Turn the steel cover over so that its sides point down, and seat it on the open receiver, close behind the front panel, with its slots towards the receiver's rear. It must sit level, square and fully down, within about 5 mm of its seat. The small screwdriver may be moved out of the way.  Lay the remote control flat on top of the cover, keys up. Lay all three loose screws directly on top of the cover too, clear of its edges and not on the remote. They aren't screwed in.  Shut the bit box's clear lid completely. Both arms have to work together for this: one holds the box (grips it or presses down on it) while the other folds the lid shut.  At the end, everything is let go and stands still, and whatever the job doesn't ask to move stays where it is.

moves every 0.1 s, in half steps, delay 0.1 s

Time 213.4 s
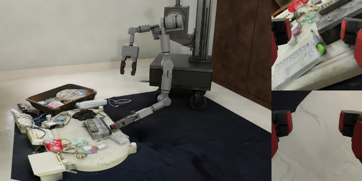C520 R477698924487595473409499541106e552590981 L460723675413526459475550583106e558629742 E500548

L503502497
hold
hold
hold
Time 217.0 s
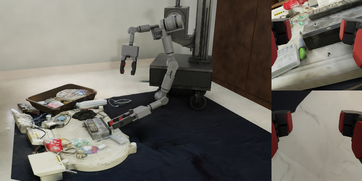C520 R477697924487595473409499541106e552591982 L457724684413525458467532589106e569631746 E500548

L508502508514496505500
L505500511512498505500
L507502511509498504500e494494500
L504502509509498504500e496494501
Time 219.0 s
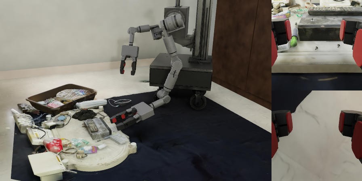C520 R477697924487595473409499541106e552591982 L461724689413525458458506591106e576630747 E500548

Le487496497
Le487496497
L493504496502500499460
L486506493500500500460
L485508491500500500479
L483506492501500502479
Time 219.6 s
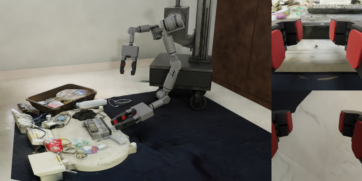C520 R476697924487595473409499541106e552591982 L459726688413526459458506591030e571631747 E500548

L488510493501500502513
L493512496
L491510498500500500505e451500500
L493512498500500500506
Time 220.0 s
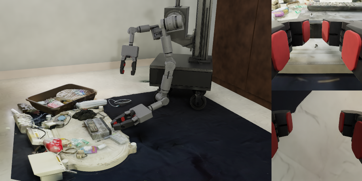C520 R476697924487595473409499541106e552591982 L458729687413526459458505591045e562632746 E500548

L494508500
L496510499
L498510499500498500507
L497508497499498502506
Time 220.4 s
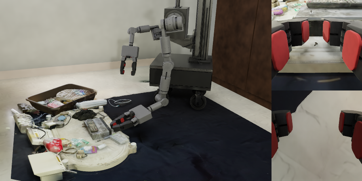C520 R477698923487595473409500541106e552592982 L457731687413527458458505591045e558633746 E500548

L497508497e498512494
L498510499
L498508499500500500506
R500496500 L499508498500500500505
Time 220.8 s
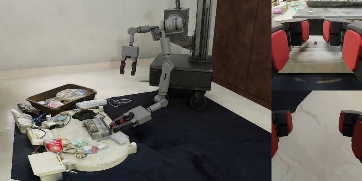C520 R477698924487595473409499541106e552593983 L456732687413526458458505591045e557635746 E500548

R500496500 L499508498
L500508500
L500508500500502500506
L500506500500502500505
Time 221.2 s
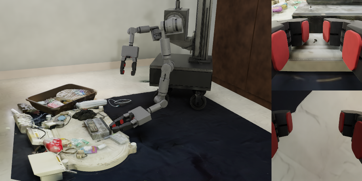C520 R477698924487595473409499541106e551594983 L456733687413526459458505591045e557636745 E500548

L502506499
L502506499
L501508498499498502505
L500508500
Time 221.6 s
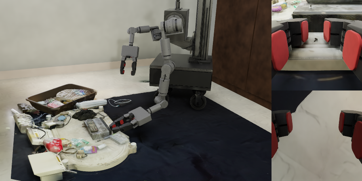C520 R477698924487595473409499541106e551594983 L456734686413526458458505591042e556637744 E500548

L500506500
L500504500
L500504500
hold
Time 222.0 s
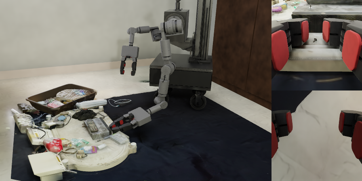C520 R477698924487595473409499541106e551595983 L455734687413524458458505590039e556638744 E500548

hold
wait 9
L500494500
L500488500
L502488501e502480499
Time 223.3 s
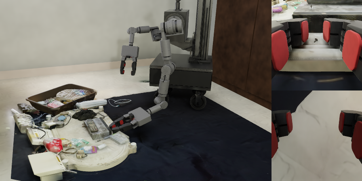C520 R477697924487595473409499541106e551595983 L456734686413525458458505590040e557638744 E500548

L505486503
L505496503
L502504501
L500504500e485492500
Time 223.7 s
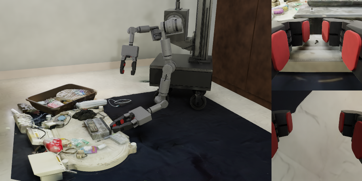C520 R476697924487595473409499541106e551594983 L457733686413525458458505590030e558637744 E500548

L500504500500500500510e479492499
L497504505e489502490
L498504501e497502488
L501504498e495502489
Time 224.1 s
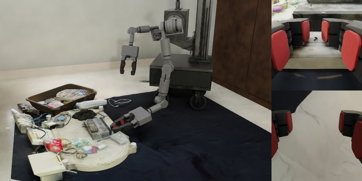C520 R477697924487595473409499541106e551594983 L456734688413525458458505591035e557637745 E500548

L503506495500500500507
L499504498
L500504500
L502504501
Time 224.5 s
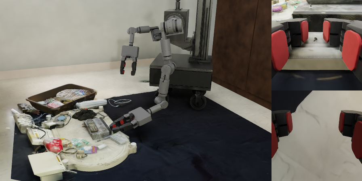C520 R477698924487595473409500541106e551595983 L456734687413525458458505591039e557638744 E500548

hold
hold
hold
hold
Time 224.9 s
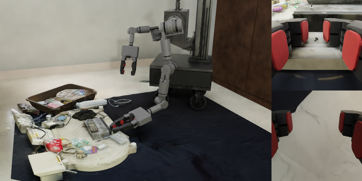C520 R477698924487595473409499541106e551595983 L456734686413525458458505591042e556638743 E500548

hold
hold
hold
hold
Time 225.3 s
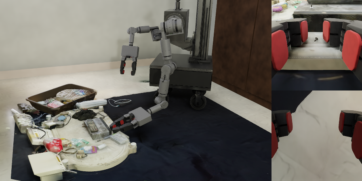C520 R477698924487595473409499541106e551595983 L456734687413525458458505591039e556638743 E500548

hold
hold
hold
hold
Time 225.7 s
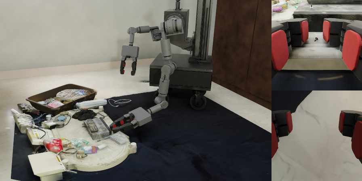C520 R477698924487595473409499541106e551595983 L456734686413525458458505591040e556638743 E500548

hold
hold
hold
hold
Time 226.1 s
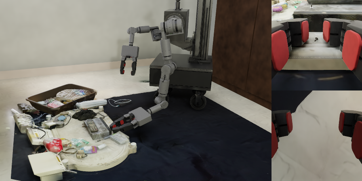C520 R477698924487595473409499541106e551595983 L456734686413525458458505591041e556638743 E500548

hold
hold
hold
hold
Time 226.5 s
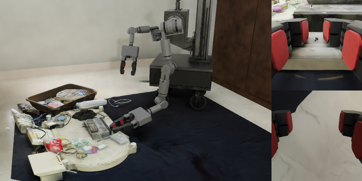C520 R477698924487595473409499541106e551595983 L456734686413525458458505591041e556638743 E500548

hold
hold
hold
hold
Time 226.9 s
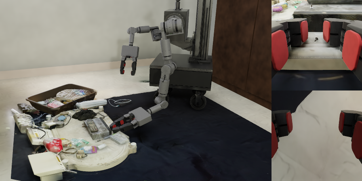C520 R477698924487595473409499541106e551595983 L456734686413525458458505591040e557638743 E500548

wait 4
L500494500
L498486499
L498486501
L501488502
